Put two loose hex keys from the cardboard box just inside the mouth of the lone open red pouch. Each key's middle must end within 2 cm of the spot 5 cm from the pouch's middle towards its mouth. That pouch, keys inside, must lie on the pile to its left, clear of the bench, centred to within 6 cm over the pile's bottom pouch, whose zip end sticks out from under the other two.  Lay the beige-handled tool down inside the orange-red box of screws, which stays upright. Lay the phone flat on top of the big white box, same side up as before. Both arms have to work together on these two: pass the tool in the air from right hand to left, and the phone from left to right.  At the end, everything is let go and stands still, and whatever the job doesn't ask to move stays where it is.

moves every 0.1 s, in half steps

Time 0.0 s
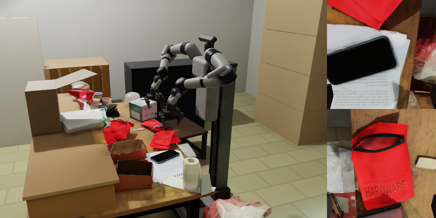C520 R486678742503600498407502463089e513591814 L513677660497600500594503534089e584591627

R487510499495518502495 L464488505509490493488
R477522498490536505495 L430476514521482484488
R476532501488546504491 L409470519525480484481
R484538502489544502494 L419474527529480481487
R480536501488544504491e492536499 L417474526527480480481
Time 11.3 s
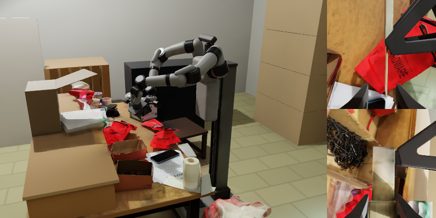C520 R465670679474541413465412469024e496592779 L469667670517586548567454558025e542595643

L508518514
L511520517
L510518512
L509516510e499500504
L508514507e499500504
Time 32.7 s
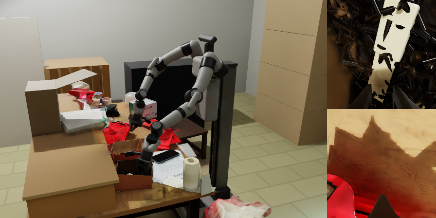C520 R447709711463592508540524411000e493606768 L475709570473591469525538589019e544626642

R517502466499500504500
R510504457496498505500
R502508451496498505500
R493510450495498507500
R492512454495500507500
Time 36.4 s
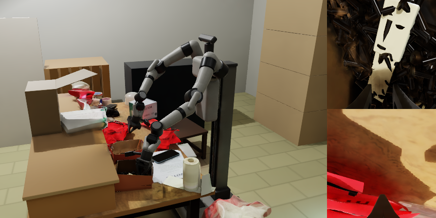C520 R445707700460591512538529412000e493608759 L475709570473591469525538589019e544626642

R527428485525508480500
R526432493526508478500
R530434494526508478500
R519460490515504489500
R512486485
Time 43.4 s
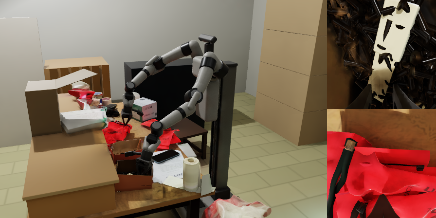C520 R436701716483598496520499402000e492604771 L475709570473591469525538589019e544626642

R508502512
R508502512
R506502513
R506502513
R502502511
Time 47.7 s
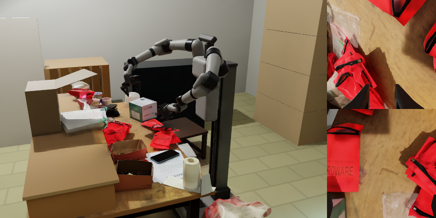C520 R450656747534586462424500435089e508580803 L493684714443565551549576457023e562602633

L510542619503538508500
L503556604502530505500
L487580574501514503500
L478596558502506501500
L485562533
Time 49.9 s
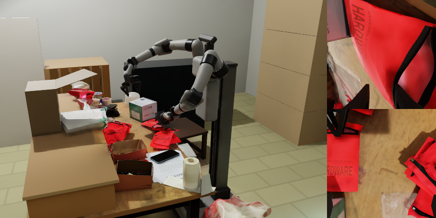C520 R449656747533586462425500434089e507580803 L488706743449561561538579452023e545628650

L492516499
L491518501
L493522502
L496524500
L500524496
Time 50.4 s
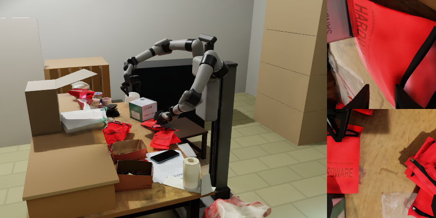C520 R449656747533586462425500434089e507580803 L485706745448560561537580453023e544629652

L501522492497498497477
L502520490497498497477
L503514493497498497490
L503510497
L503510497
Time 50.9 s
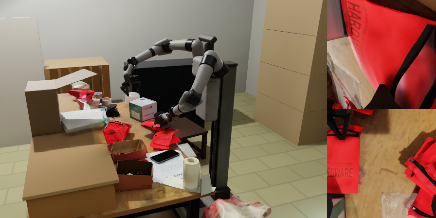C520 R449656747533586462425500434089e507580803 L485708744448561560538579452000e544630652

L503508497
L501506496
L499504497
hold
hold
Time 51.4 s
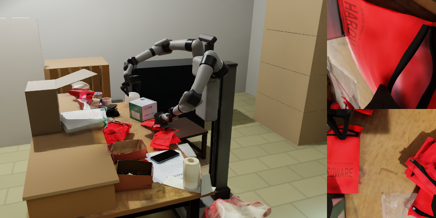C520 R449656747533586462425500434089e507580803 L485709744448562559539579452000e545630652

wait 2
L507492494500500500514
L512484485500500500507
L516486480500500500512
L512492481498500499507
L508492486500500500506
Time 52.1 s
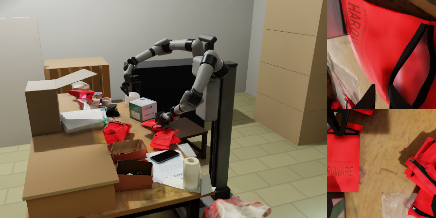C520 R449656747533586462425500434089e507580803 L488707742449562559539578452012e546628650

L506496490
L506494490500500500515
L507490494502500501515
L507488494502500501508
L504490495
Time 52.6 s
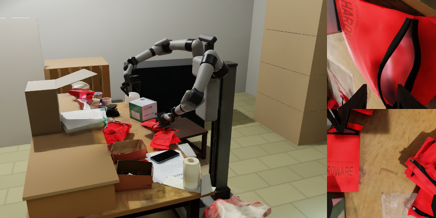C520 R449656747533586462425500434089e507580803 L489707739449563558540578451027e547627648

L502490501
L500490504
L500490504
L500490504
L500490504
L499494502
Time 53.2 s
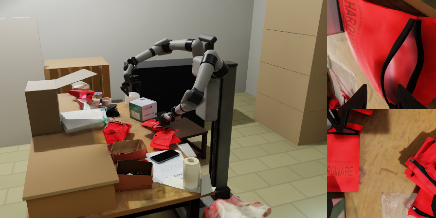C520 R449656747533586462425500434089e507580803 L489706739449562559540578452027e547627648

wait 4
L496506505
L492510510
L490512515
L491514514
L489514511
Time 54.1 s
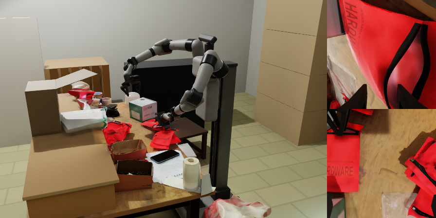C520 R449656747533586462425500434089e507580803 L488707741449562559539578452027e546628649

L492510505
L496508505
L495510507
L493512508
L493512508
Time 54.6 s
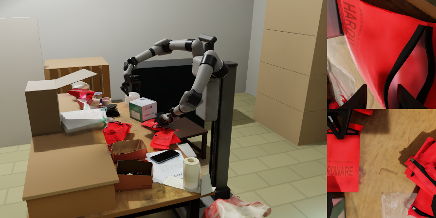C520 R449656747533586462425500434089e507580803 L487709743448562559539578452027e545629651

L495508507500500500472
L497506503500500500472
L497504501498500499487
L497504501498500499493
L497504501498500499494
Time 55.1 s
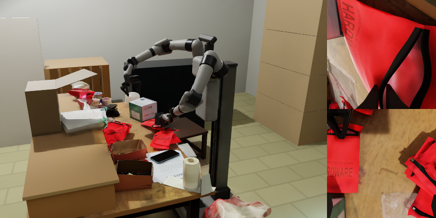C520 R449656747533586462425500434089e507580803 L486709743448562559540579453007e545630652

L497504501498500499494
L498504499
L499506497
L499506497
L501504498
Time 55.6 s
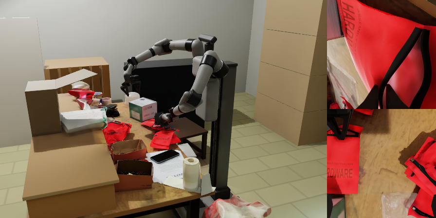C520 R449656747533586462425500434089e507580803 L486709744448562559539579452007e545629651

L501504496
L501504496
L501504498
L501504498
L502468494508502501494
L504430491516504504494
L509400476527504508494
L508386462532504510495
L516420442525502507500
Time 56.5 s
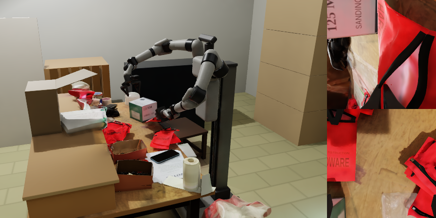C520 R449656747533586462425500434089e507580803 L489693738449549570535587465002e550622643

L517448434517500506500
L516462446514500503500e548480463
L520470448514502503500e552488464
L523482440511502504498
L532494433510500502498
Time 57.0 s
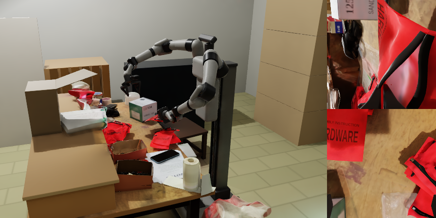C520 R449656747533586462425500434089e507580803 L493687722449541575533590473002e561616634

L519490456506500502498
L516488457505500504498e544500480
L520486448509502505498e554500478
L527494429510498502498
L527498457507500498498
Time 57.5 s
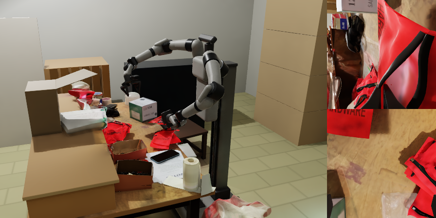C520 R449656747533586462425500434089e507580803 L499687709448538577532592476002e571614630

L518496453506500502498
L521492446507502505498e541502488
L520498431506500502498e554508487
L519502450
L526504482509502499498
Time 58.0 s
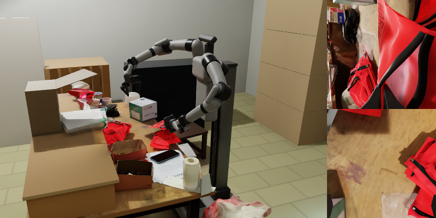C520 R449656747533586462425500434089e507580803 L503689695449537578532592478002e579614628

L515504484507502503498
L510506478505500504498
L514504486
L513500494506500500498
L508494497506500502498
